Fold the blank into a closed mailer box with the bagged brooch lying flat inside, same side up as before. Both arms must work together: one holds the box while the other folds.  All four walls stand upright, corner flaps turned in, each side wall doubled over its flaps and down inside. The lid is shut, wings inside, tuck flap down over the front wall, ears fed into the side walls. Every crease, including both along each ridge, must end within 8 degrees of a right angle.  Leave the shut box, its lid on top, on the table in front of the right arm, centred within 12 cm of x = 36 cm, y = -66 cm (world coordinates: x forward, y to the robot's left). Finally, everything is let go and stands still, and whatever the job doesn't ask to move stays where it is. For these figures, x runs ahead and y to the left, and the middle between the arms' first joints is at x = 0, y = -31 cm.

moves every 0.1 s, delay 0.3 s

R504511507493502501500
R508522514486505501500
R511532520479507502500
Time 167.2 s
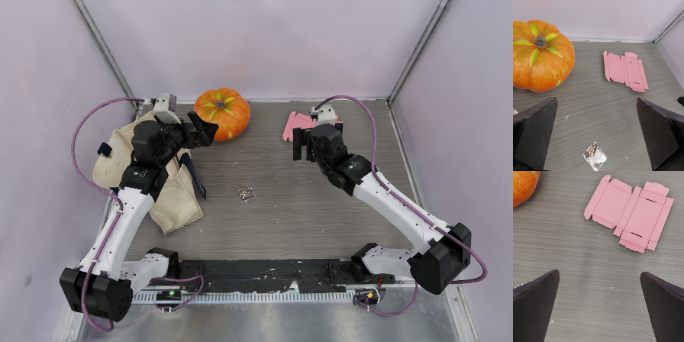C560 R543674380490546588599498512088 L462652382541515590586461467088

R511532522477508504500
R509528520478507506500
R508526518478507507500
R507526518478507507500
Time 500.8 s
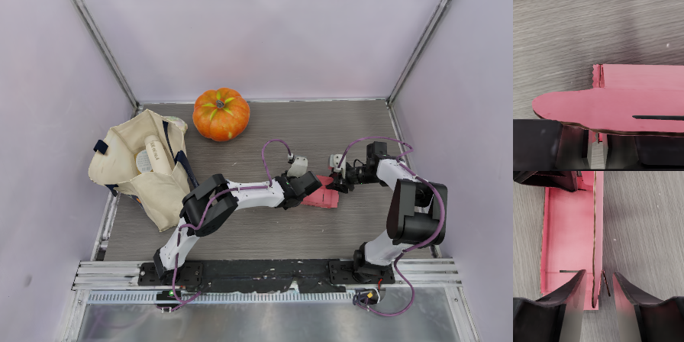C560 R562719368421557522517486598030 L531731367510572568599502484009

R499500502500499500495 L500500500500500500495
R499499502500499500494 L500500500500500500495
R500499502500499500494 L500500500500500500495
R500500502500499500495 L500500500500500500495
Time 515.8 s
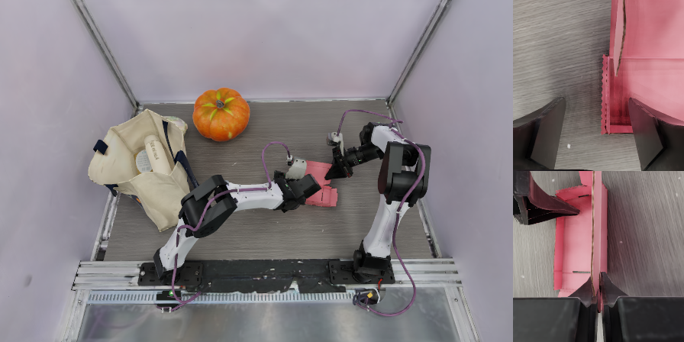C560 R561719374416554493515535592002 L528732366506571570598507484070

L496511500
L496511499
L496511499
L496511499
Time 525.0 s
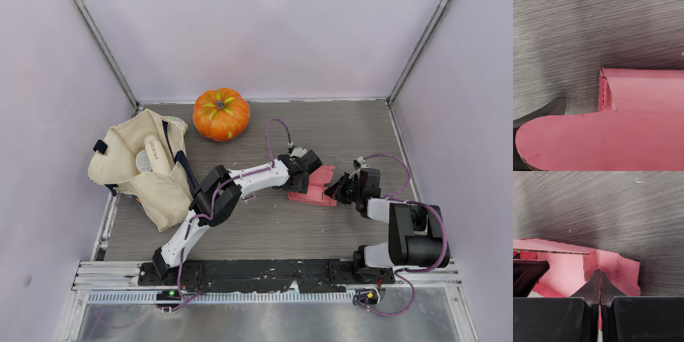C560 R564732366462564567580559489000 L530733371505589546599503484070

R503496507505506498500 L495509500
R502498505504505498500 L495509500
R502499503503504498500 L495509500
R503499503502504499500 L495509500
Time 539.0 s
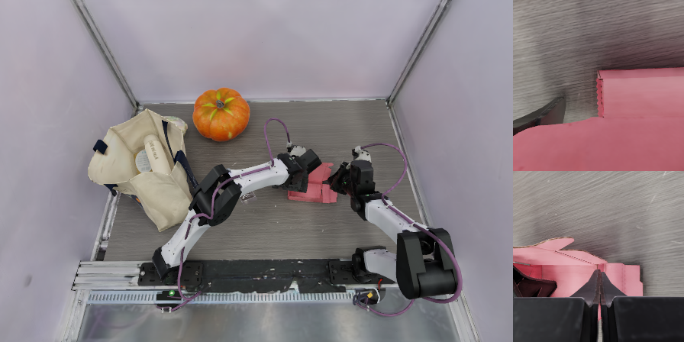C560 R570720372483559579589543487000 L529733372505589546599503485070

R499521482495490511500 L497509497
R498520483496491509500 L497509496
R498515487497493508500 L497509496
R495511490499493506500 L497509497
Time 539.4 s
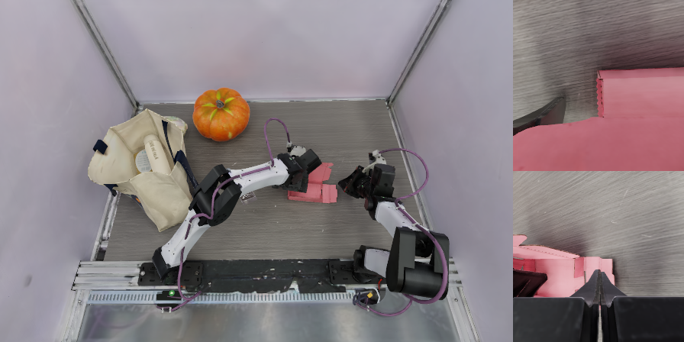C560 R576723369474560576585552488000 L529733372505589546599503485070

R494511492499494505500 L497509497
R494514492499495504500 L497509496
R494517492498496504500 L497509497
R494516491498496504500 L497509497
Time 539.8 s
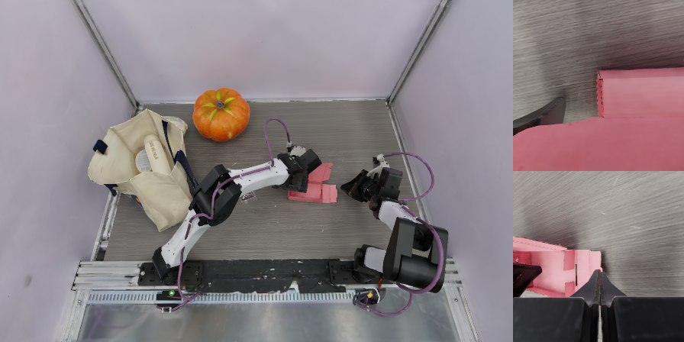C560 R578725368470559575583555490000 L529733372505589546599503485070

R494513492498496503500 L497509497
R493509493499496503500 L497509496
R492508493499497503500 L497509496
R492508492498497503500 L497509496
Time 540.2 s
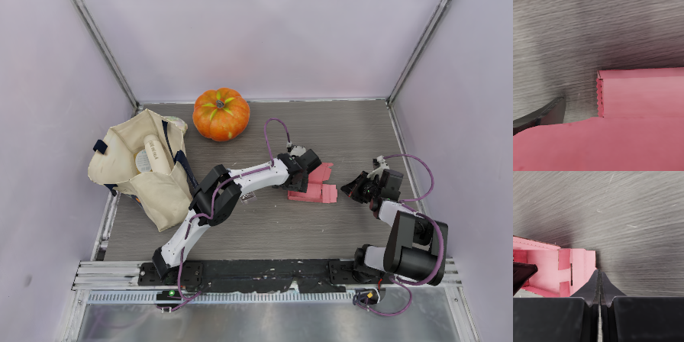C560 R579727367468559574582556490000 L529733372505589546599503485070

R492509492498497503500 L497509497
R493508492497497503500 L497509497
R495505495498498502500 L497509497
R497501498 L497508497
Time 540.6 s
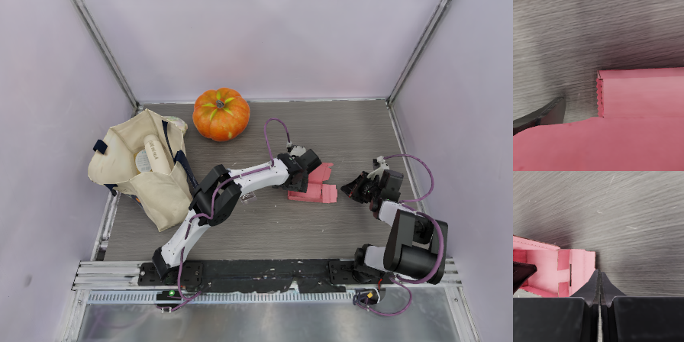C560 R579727367468558574582556492000 L529733372505589546599503485070

L497509496
L497509497
L497509497
R500503499500501496500 L497509497
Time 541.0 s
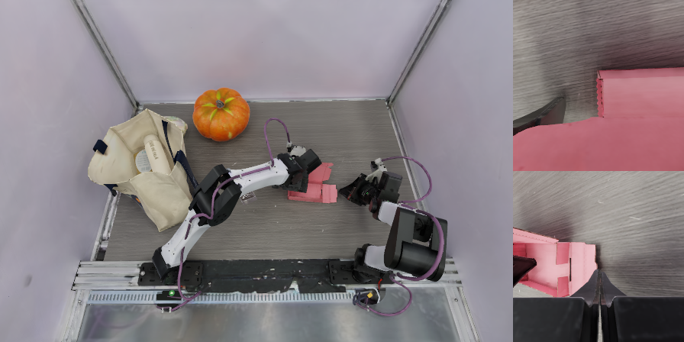C560 R577729366465559573581558492000 L529733372505589546599503485070

R499506499499501492500 L497509497
R500508498499502488500 L497509496
R501506501500502489500 L497509496
R505504503501503490500 L497509497
R506504504501503493500 L497509497
R505503504501503494500 L497509496
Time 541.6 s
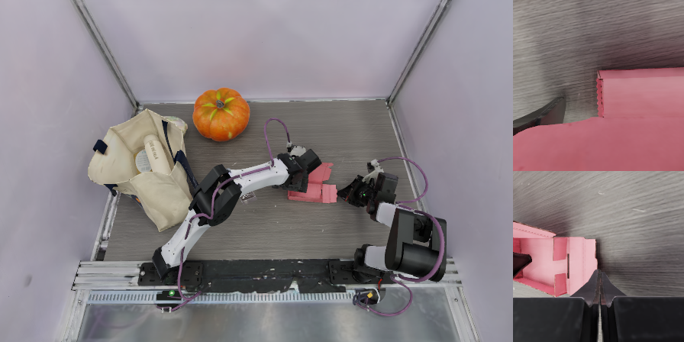C560 R575731364466562571584554493000 L529733372505589546599503485070

R504502504501502495500 L497509497
R504502503501502496500 L497509496
R504501503500502497500 L497509496
R504502502500502497500 L497509497
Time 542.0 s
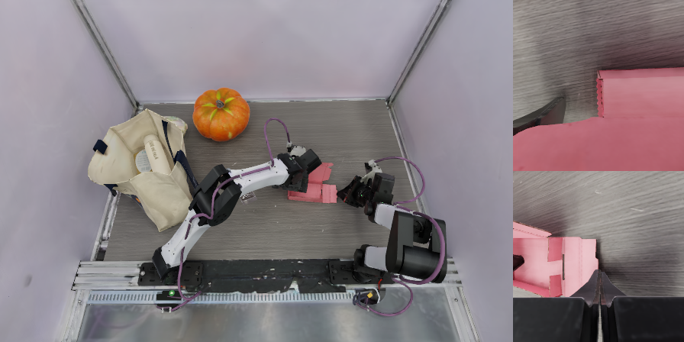C560 R576732364470563572586550492000 L529733372505589546599503485070

R504501502500502497500 L497509497
R503501502500502498500 L497509497
R502501502 L497509496
R501500502 L497509496
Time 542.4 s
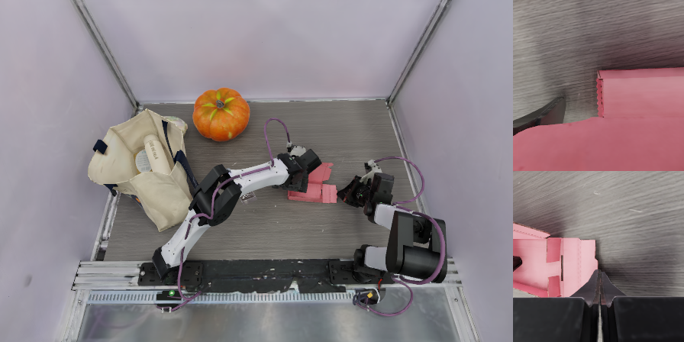C560 R576732365471563572587549492000 L529733372505589546599503485070

L497509497
L497509497
L497509497
R497500500 L497509496
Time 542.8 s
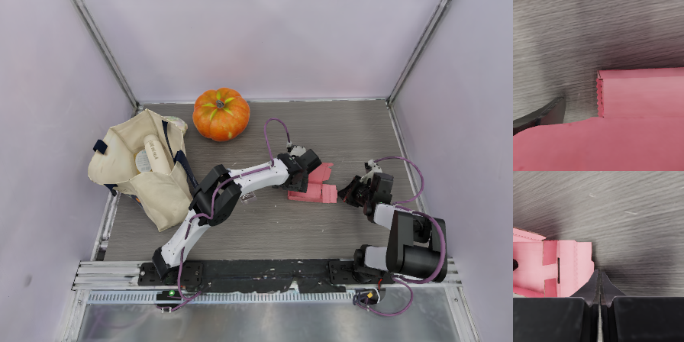C560 R577733365473564572588547491000 L529733372505589546599503485070

R494500501 L497509496
R493499501 L497509497
R494499500 L497509497
R493496499500500504500 L497509496
R492493498500500506500 L497509496
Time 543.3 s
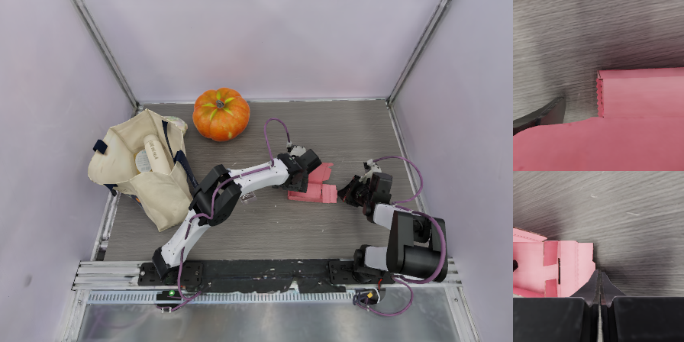C560 R576732365474564572588546491000 L529733372505589546599503485070

R490490498500499508500 L497509496
R487487498500499510500 L497509496
R485486498500498511500 L497509496
R482486498500498512500 L497509496
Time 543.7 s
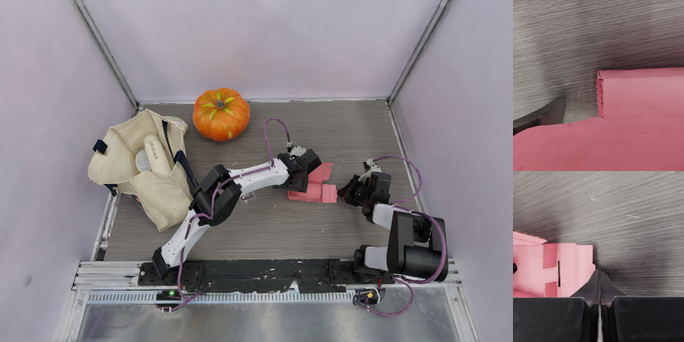C560 R576732366475564573588546490000 L529733372505589546599503485070

R480486498500497512500 L497509496
R478486498499497511500 L497509496
R478487498499496509500 L497509496
R479488498499497507500 L497509496
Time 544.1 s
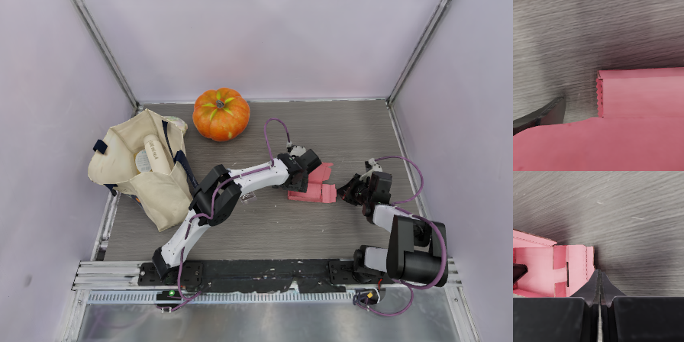C560 R575730366474561574586550489000 L529733372505589546599503485070

R481488498498498504500 L497509496
R483487500499499501500 L497509496
R488488502 L497509496
R492489504499502497500 L497509496
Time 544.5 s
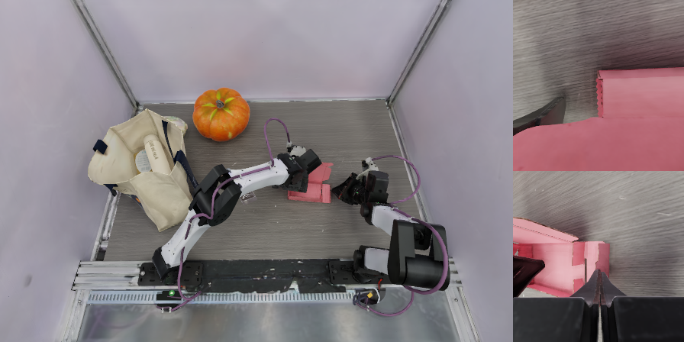C560 R570728366468560574583555492000 L529733372505589546599503485070

R495490506499503496500 L497509496
R494490506499503494500 L497509497
R495490506500503494500 L497509496
R497491506500503494500 L497509496
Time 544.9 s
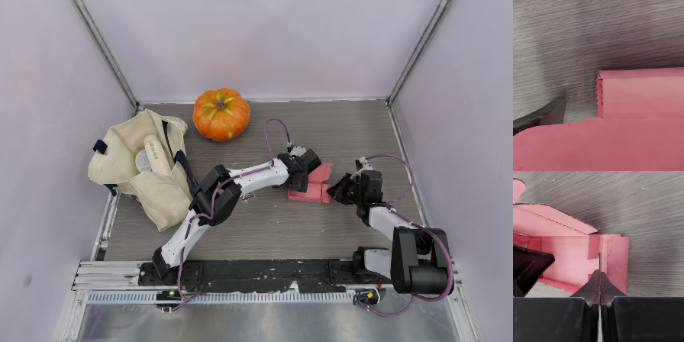C560 R565727365467561572584554493000 L529733372505589546599503485070

R500491506500503496500 L497509496
R502491506501503498500 L497509496
R503491506501503499500 L497509496
R502491506 L497509496
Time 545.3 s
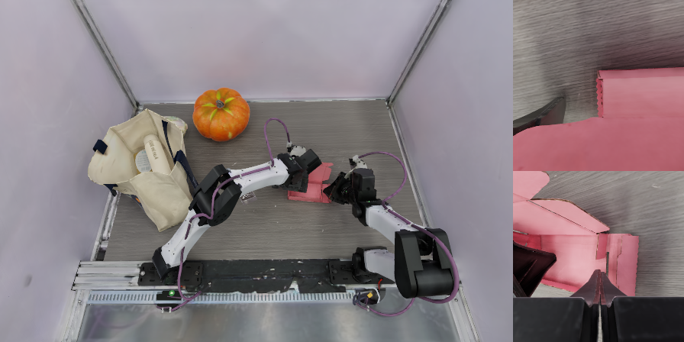C560 R562726365470564571587548493000 L529733372505589546599503485070

R501490505 L497509497
R500490505 L497509496
R499491505 L497509496
R499494503 L497509496
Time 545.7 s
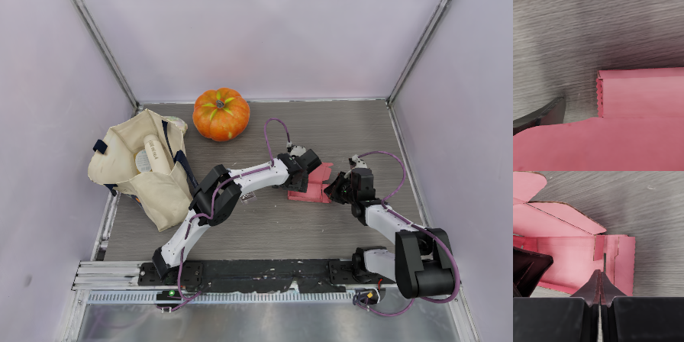C560 R563727365473565571588546492000 L529733372505589546599503485070

R500498501 L497509496
L497509496
L497509497
L497509497
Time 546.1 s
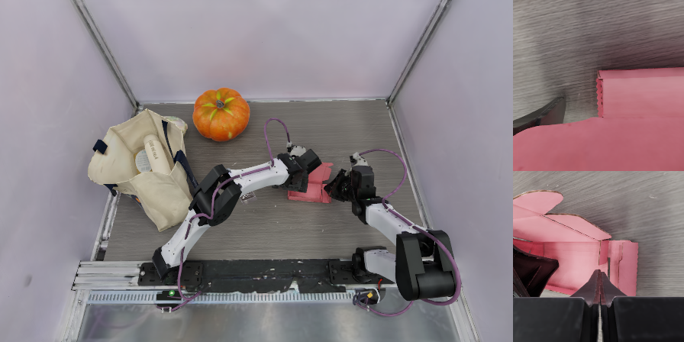C560 R563724366473564572588547491000 L529733372505589546599503485070

L497509496
L497509496
R503499501500500494536 L497509496
R505498501499500488536 L497509496
R507498501499499483529 L497509496
R510499500499499479500 L497509496
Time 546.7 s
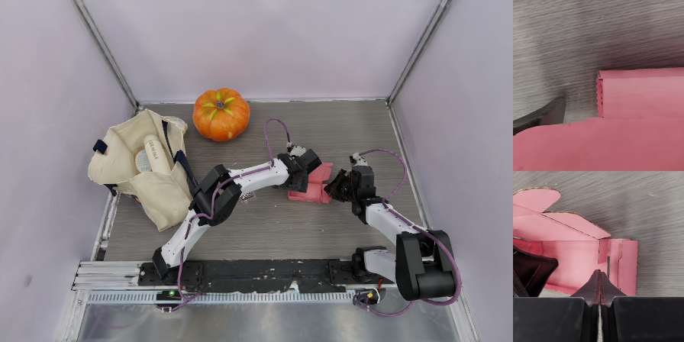C560 R563724366473564572588547491003 L529733372505589546599503485070

R513505497497500476500 L497509496
R514508496496500474500 L497509497
R514509496496501473500 L497509496
R516511496496501473500 L497509496
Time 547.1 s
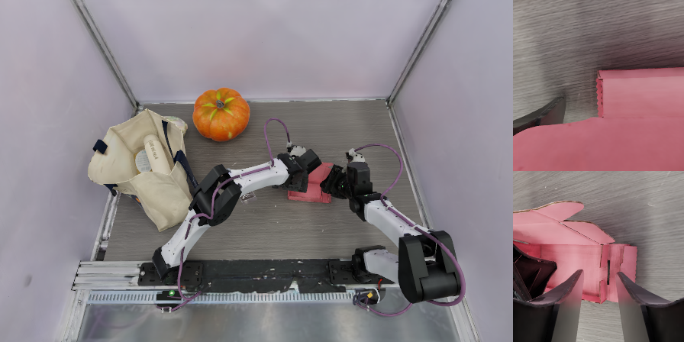C560 R563722367482567572594534492036 L529733372505589546599503485070

R518513495496502472500 L497509497
R519512495496502472500 L497509496
R517513497497502475500 L497509496
R515514498497502479500 L497509497
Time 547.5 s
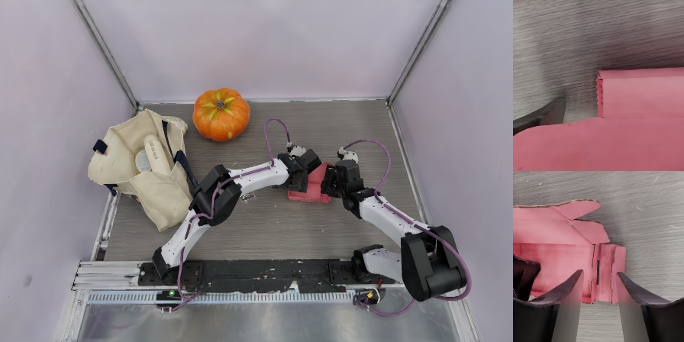C560 R564722367494570571599515494036 L529733372505589546599503485070

R514515498498502483500 L497509496
R511512499499502487500 L497509496
R508509500500501491500 L497509496
R506509501501501494500 L497509496
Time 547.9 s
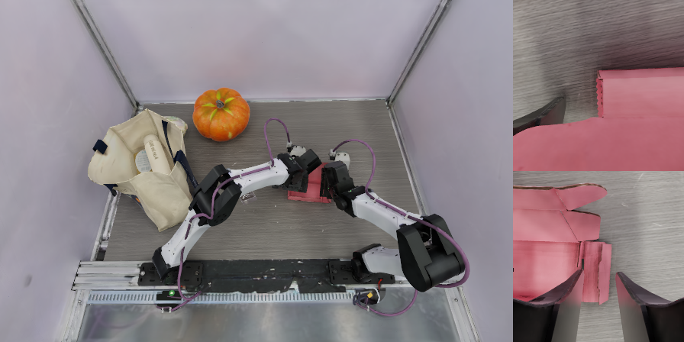C560 R566726366508572569600495493036 L529733372505589546599503485070

R506511501501501496500 L497509496
R505513500501501496500 L497509496
R505513498500500496500 L497509496
R506512495499500496500 L497509496
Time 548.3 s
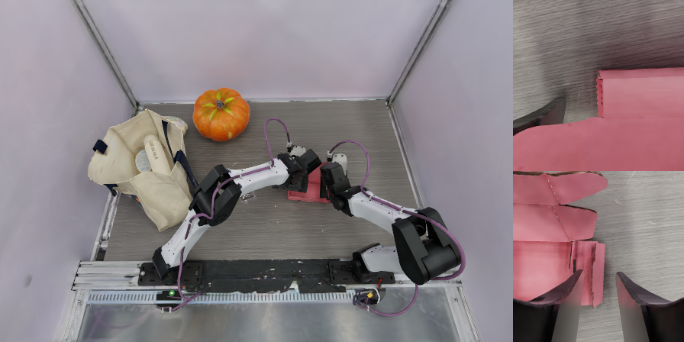C560 R567728367513572568599489493036 L529733372505589546599503485070

R506512493498500496500 L497509496
R507512492498500496500 L497509496499501502500
R507512492498500496500 L497509496
R507512492498500496500 L497509496
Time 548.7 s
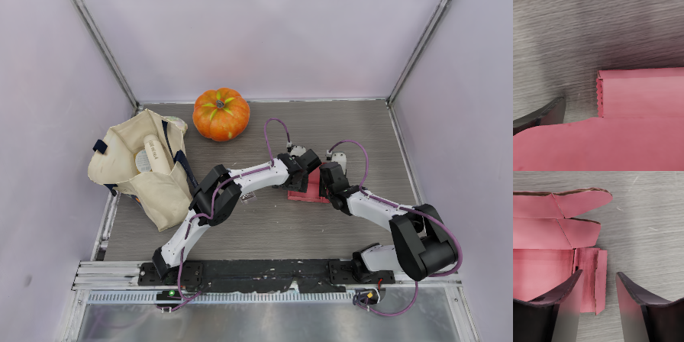C560 R567728368513570570599490492036 L529733372505589546599503485070

R506511493498500496500 L497509496
R504506496499500497500 L497509496
R501502499 L497509496
L497509496
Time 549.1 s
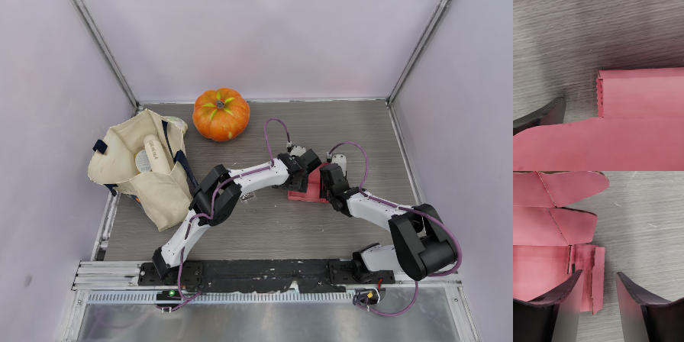C560 R568730367514571569599488492036 L529733372505589546599503485070

L497509496
L497509496
L497509496
L497509496
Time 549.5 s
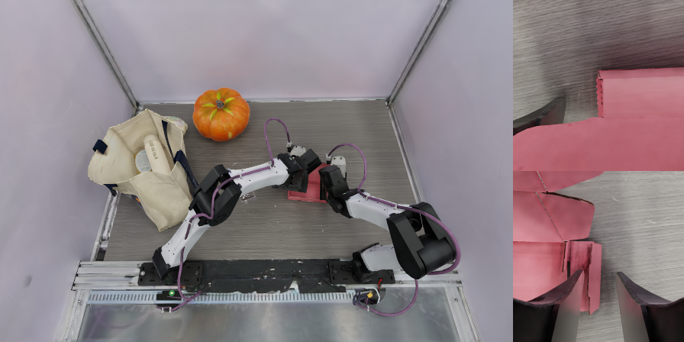C560 R569731366516571569599486492036 L529733372505589546599503485070

R500500499499500501495 L497509496
R500500499500500501495 L497509496
R500500499500500502495 L497509496
R500500499500500502495 L497509496
R500498500500500503495 L497509496499501502500
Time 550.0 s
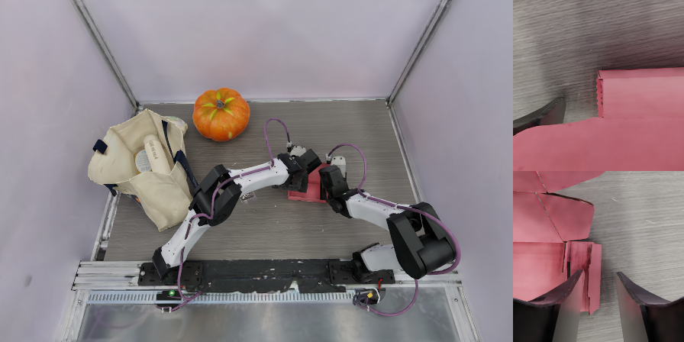C560 R569731366516571569599486492033 L529733372505589546599503485070

R499497501500500504495 L497509496
R498497501500500504495 L497509496
R499498500500500504495 L497509496
R499499499500500503495 L497509496
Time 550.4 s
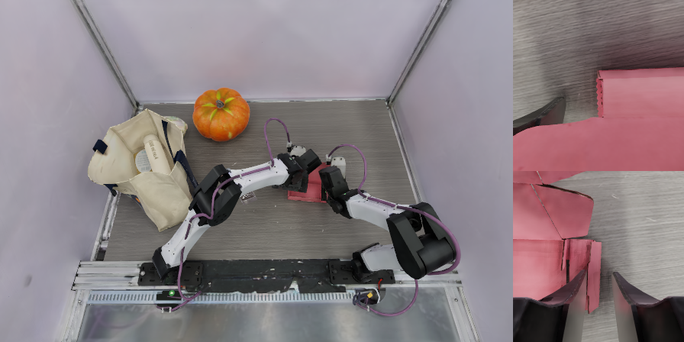C560 R569731366515571569599486493027 L529733372505589546599503485070

R499499499500500503495 L497509496
R500500499500501502495 L497509496
R501502498499501501495 L497509496
R501502498499501501495 L497509496
